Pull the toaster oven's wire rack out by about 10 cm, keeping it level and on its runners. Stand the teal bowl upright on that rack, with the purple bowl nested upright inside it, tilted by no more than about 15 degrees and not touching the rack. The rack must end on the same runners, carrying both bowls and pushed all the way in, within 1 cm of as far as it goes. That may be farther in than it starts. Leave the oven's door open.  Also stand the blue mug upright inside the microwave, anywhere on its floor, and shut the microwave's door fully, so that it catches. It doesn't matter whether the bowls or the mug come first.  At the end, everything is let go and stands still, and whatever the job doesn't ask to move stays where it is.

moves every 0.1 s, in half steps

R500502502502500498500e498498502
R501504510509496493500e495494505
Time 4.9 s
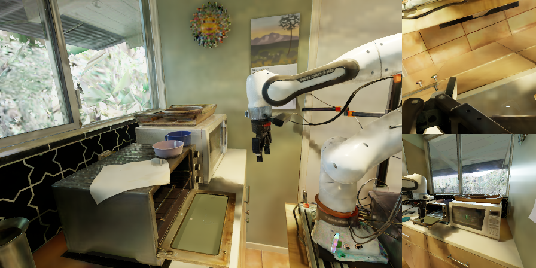C514 R559577440510599496441503419089e655497382

R501508522518492487500e488488510
R498510538531488480500e480482515
R491508549544482474500e470474522
R479504558555476470500e461470529
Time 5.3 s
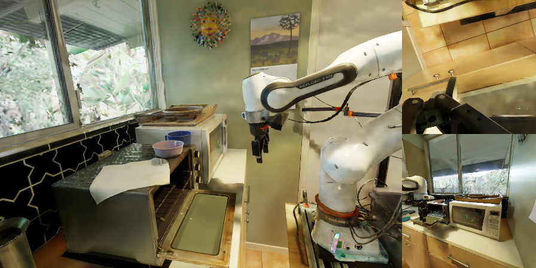C514 R559578444517598508446517417089e653496383

R463496561565470469500e455466532
R441488558571462472500e446462535
R416478550576454475500e438462535
R388470534578446479500e432462534
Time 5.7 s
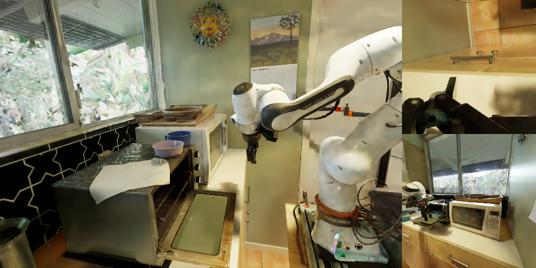C514 R551577454526582551471557423089e646491387

R363466510577438485500e427462532
R339464480574430491500e423466529
R324466448570422494500e422468525
R315474412561418499500e420472522
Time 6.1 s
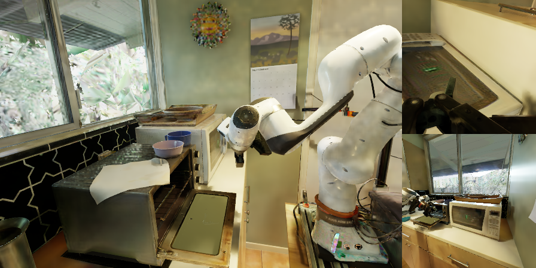C514 R529572451503555584501584445089e637487391

R318484380554416502500e420476519
R327494355546416505500e423480515
R346506338538418506500e428484510
R369514331528424504500e434486506
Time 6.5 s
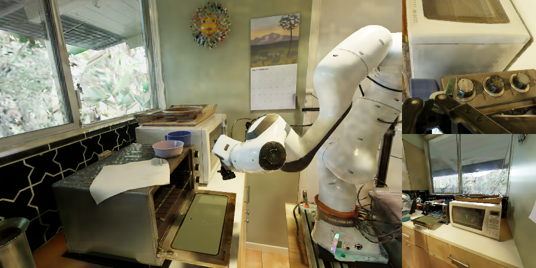C514 R505571430463533587519594472089e628484393

R393518335521432505500e441490503
R417518350516442504500e449492503
R439516378510454503500e459494502
R458512415506468503500e469496502
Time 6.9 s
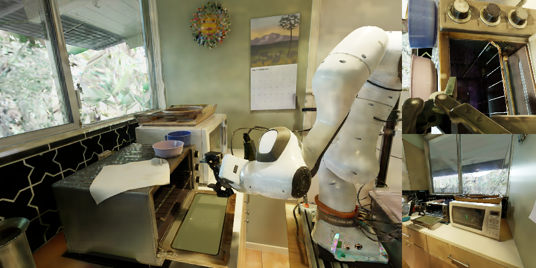C514 R494574409439526575525596487089e622483393

R473504451501482504500e480498501
R481498475501490504500
R486496486499496504500
R488494488
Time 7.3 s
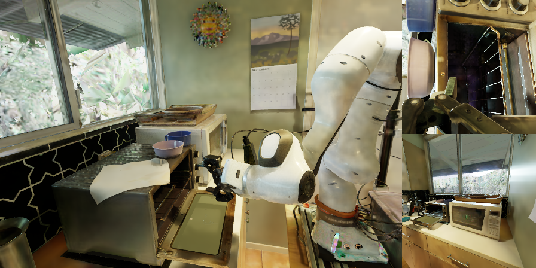C514 R492575406436525572525596489089e620483393

R490494488
R489494490
R491496493
R495498495
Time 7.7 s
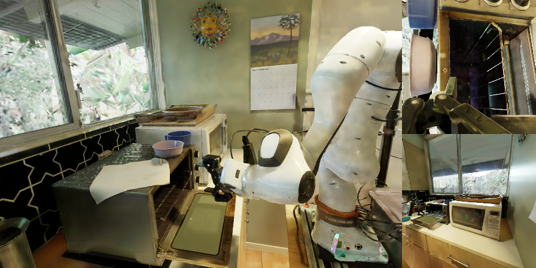C514 R491575405435525572524596489089e620483393

hold
hold
hold
hold
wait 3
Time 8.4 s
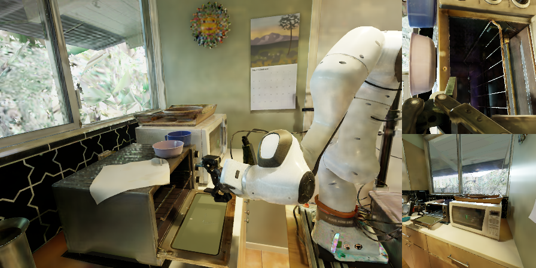C514 R491575404434525571524596489089e619483393

R485512490502492500488
R469526477500486500488
R455544465500480500475
R445558460498478498486
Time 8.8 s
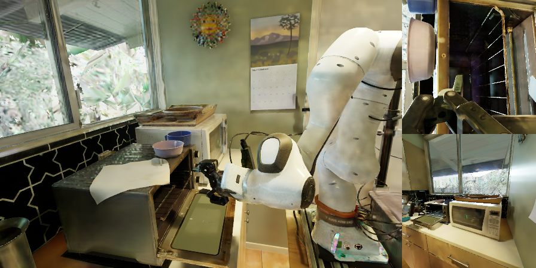C514 R487577401428522566523597493071e615482394

R437564462497478495473
R434564468497478495483
R435552490497486495478
R438542507497492495485
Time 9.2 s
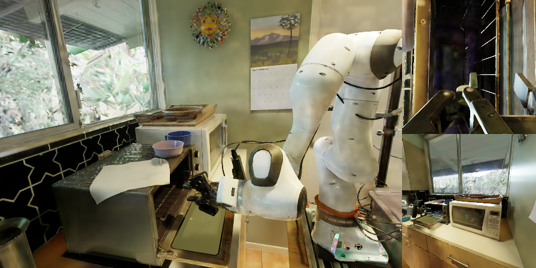C514 R480583396422522559524597495047e604483395

R446530520497496495494
R451520527
R464516527
R472514524
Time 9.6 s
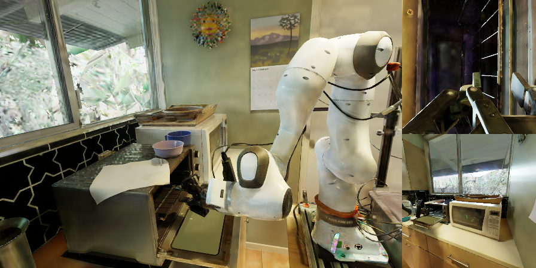C514 R472586399421523557524597495040e596484397

R484512516496502497460
R492508513496502497460
R497506510498500498463
R499504510498500498473
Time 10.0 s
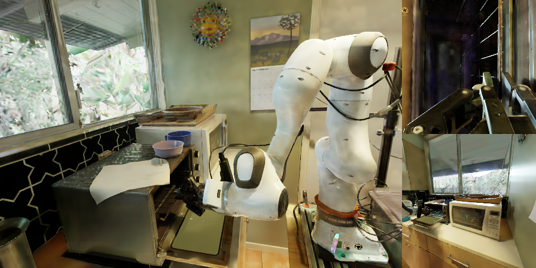C514 R471587399421523557524597495013e594484398

R498504512498500498483
R500504512498500498492
R501506510498500498492
R501506508498500498492
